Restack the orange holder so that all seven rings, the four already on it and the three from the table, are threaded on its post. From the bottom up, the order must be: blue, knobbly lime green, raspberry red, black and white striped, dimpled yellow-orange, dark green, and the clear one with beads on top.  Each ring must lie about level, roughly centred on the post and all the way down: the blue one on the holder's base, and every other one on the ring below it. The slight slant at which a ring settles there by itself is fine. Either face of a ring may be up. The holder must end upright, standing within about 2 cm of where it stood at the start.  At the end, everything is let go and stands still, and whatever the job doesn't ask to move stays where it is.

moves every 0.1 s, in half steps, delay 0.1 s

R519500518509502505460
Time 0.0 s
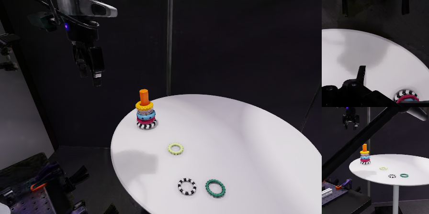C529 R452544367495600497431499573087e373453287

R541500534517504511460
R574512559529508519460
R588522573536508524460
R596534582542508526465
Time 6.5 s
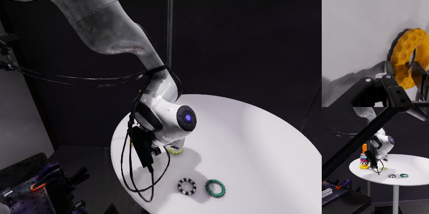C529 R484620391458572556457431558029e441478339

hold
hold
hold
hold
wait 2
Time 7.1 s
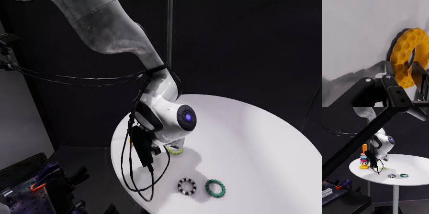C529 R484619391458572556457430558029e440477338

R509484488
R517468476
R525436479502502501500
R523420489504502501500
R519416530505502504500
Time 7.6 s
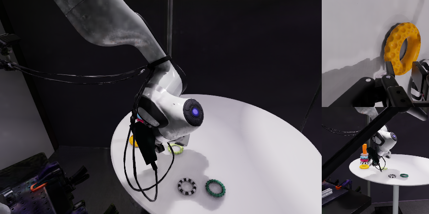C529 R489608388459571557458429557029e438473335

R516422561506502507500
R521440589507502505500
R523452594507504505500
R521470593507504505500
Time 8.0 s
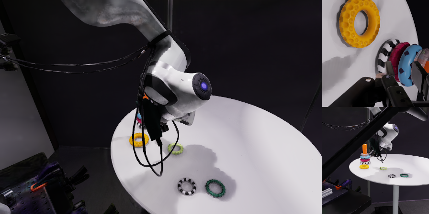C529 R492595401457567561461426555029e436471334

R517484587505502504500
R507506562
R498516540
R497516514
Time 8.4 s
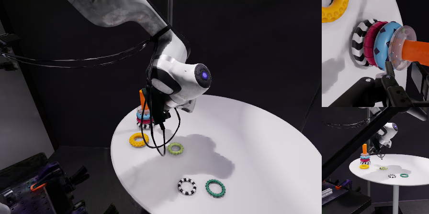C529 R494592417456565563464424553029e437474338

R502506507
R504498501
hold
hold
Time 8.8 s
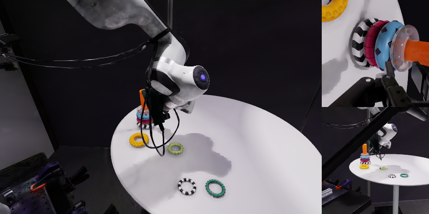C529 R494593418457565563464424553029e437475339

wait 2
R487516519502502501500
R476530536
R472540541
R479536535
R489522524
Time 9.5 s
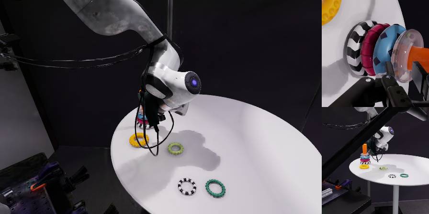C529 R489599424457564564464423553029e438477342

R494518517
R498510512
R498508506
R499508502500500500471
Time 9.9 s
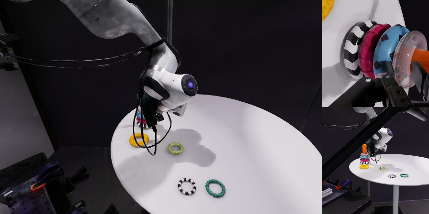C529 R488601427457564564464423553029e438478343

R499508502500500500471
R499508502500500500475
R500508500498500499478
R500508500498500499478
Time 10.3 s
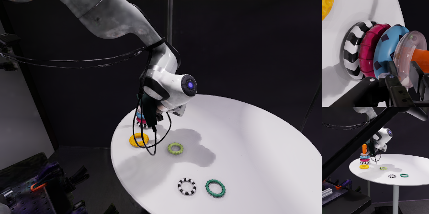C529 R488601427457563564465423553022e437478343

R500508500498500499478
R500508500
R500508500
R500508500
R500508500
R503484499
R503462497
R501426496
R498404495
R495398496
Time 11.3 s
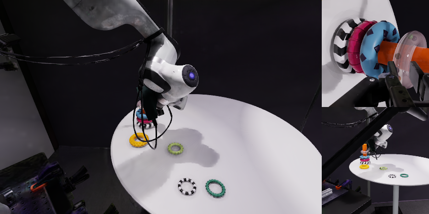C529 R488591427457564564464423553022e435474340

R494402498
R509402493
R524398487
R568442472496500499490
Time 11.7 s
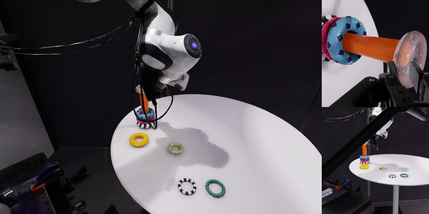C529 R489570426458564564464423553022e429467335

R602494461
R610556461494500500490
R596578471494500498490
R570592483493500495490
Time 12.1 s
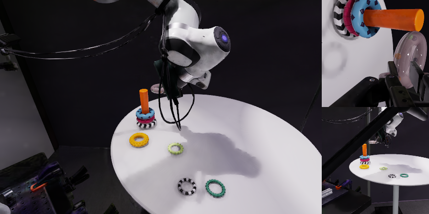C529 R511575418460567562464426556022e439475335

R555600488495500496490
R543616488494502498490
R535620492
R522612499499500497490
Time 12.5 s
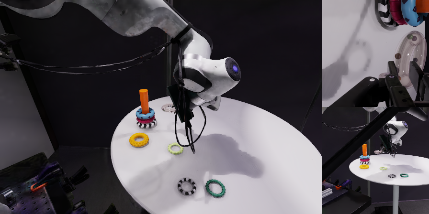C529 R519595415461570560463429560022e448487339

R519608501499500497490
R512582502
R505558504
R503528503
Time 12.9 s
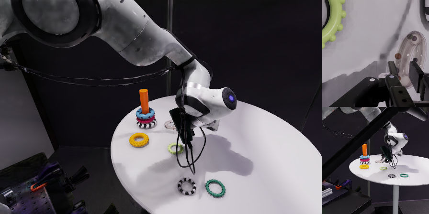C529 R522617415462571559462430561022e454500342

R504518501
R504508501500500500514
R503502499500500500506
R503500499500500500506
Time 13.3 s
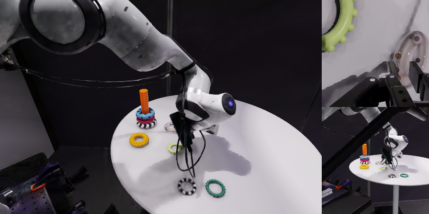C529 R522620415462571559462430560029e456502342

hold
hold
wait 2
R509478486
R519458471
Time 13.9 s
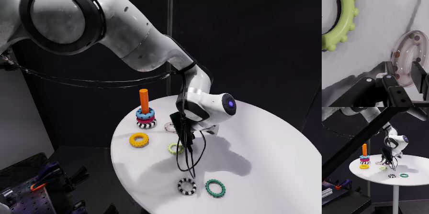C529 R522619414462571559462430560027e455501342

R503424467501500503500
R479410477505498504500
R425426502507496505507
R391446518507496505507
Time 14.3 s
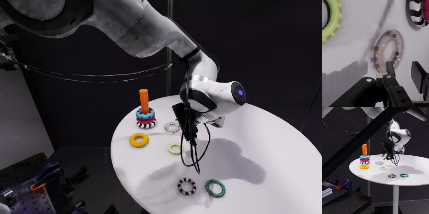C529 R521604410460569561463427558028e453492338

R378472526507498505500
R389476525508500503500
R425496519506500502500
R455514518
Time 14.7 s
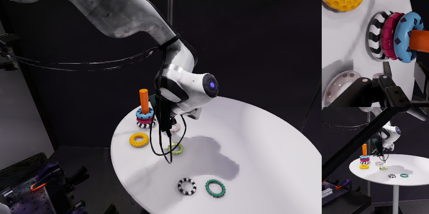C529 R498598415457564563464423553034e443479337

R486516514
R496506505
R503496497
R501496498
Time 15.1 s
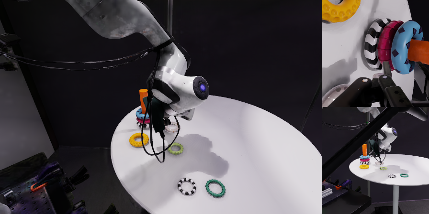C529 R495600417457564564464423553034e442478338

hold
hold
hold
hold
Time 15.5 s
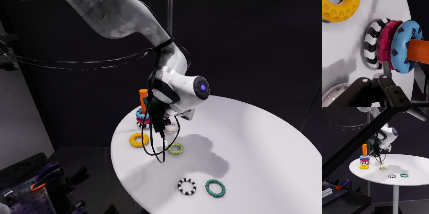C529 R495600417457564564464423553034e442478338

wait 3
R491508514
R480516527
R474526535
R479532535
R487524525
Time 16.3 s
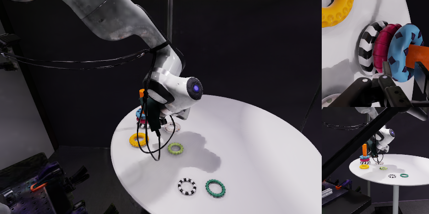C529 R490603422457564563464423553034e441479340

R493520519
R494514515
R494514515
R497508509
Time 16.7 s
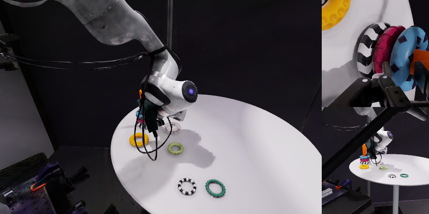C529 R488607426457564564464423553034e442481342

R502504505
R503500503500500500466
R501502503500500500466
R501502503500500500469
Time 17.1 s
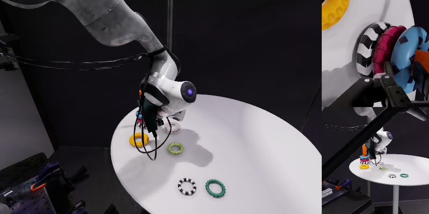C529 R488607427457564564464423553029e442482343

R501502503500500500473
R501502503500500500473
R500502500499500502473
hold
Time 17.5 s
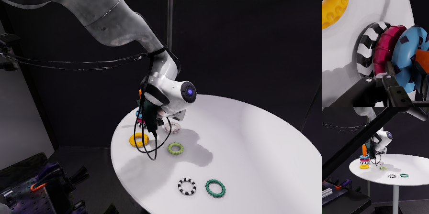C529 R488607427457564564464423553027e442482343

hold
hold
hold
R502480494
R503460491
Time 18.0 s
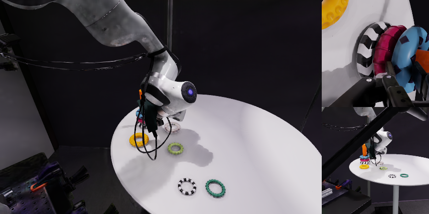C529 R488607427456564563465423553027e442481342

R503424491
R498406493
R496402499
R494404498
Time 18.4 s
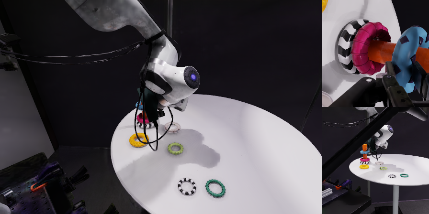C529 R489592426457564563464423553027e437474338

R496404499
R494400498
R506406524498498499490
R520414545499496497490
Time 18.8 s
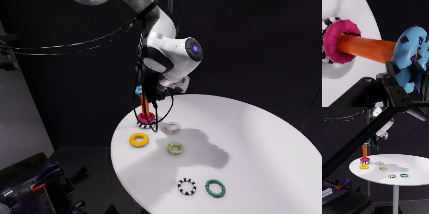C529 R489573426457564563464423553027e431468334

R541464581497492497490
R550512595494490498490
R551566593494488498490
R544578582495486496490
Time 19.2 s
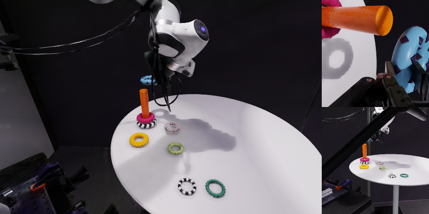C529 R497572445455568558458426553027e437478342

R534586559497486497490
R528594551496488499490
R520606537496490499490
R517606530497490497490
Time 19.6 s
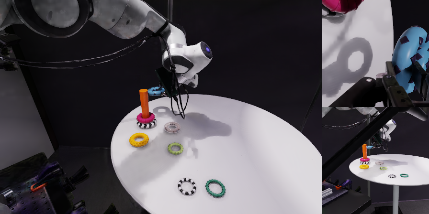C529 R503590454452570552452429552027e446498351

R510600521499492497490
R507596515498494499490
R504572508
R504546508
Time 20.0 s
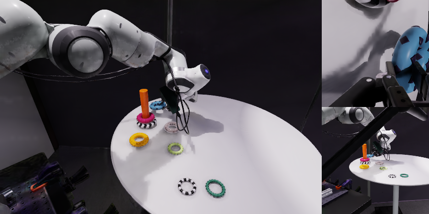C529 R504613457450572548449431551027e451517356

R501520504
R501514503
R500506500500500500514
R501502498500500500506
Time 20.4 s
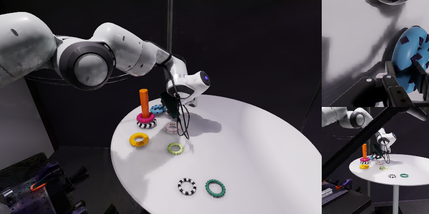C529 R505618458450571549449430550027e452524356

R501502498500498500506
hold
R499494502
R499496502
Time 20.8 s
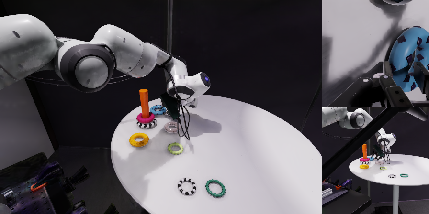C529 R505619458450572548449430550033e452525356

R499496502
R499496502
hold
hold
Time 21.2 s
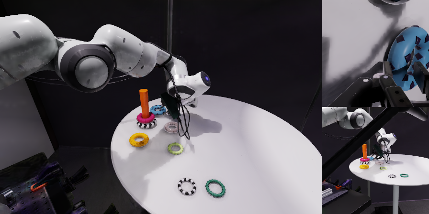C529 R505618458449571548449430550033e452524356

hold
R510482489
R521466478
R521440454502504501500
R512432438502506501500
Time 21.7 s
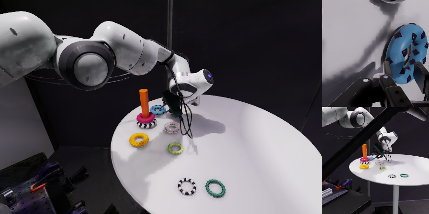C529 R509612454450571549449430550033e452517353

R482444415506512502500
R464460401507516505500
R451486388507518505500
R454488387507516505500
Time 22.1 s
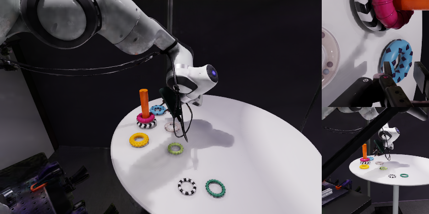C529 R505604437453569555456427553033e450497346

R459496404507514505500
R460506413507514505500
R467518452506510502500
R471524485504504499500
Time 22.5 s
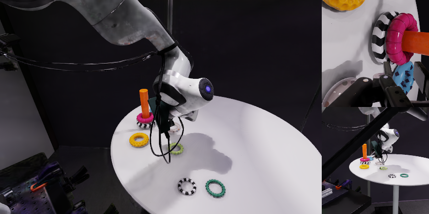C529 R497604417456565562464424554033e446483337

R486516508
R497508503
R503496499
hold
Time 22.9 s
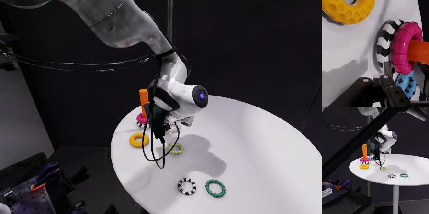C529 R495606417457564563464423553033e446482336

hold
hold
hold
R485512518
R472526535
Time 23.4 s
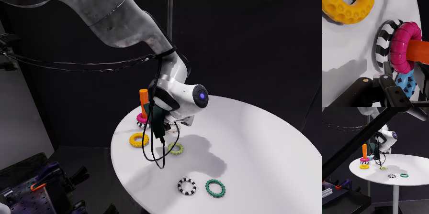C529 R494606417456564564464423553033e446482336

R470538542
R478536537
R492522523
R494518517
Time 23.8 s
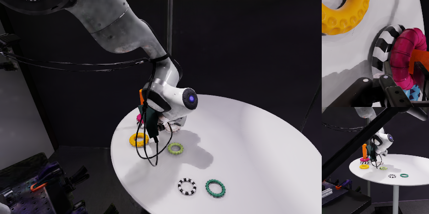C529 R488612425457564563464423553033e446484340

R497510509
R500506506
R504500501498500499467
R504502501498500499467
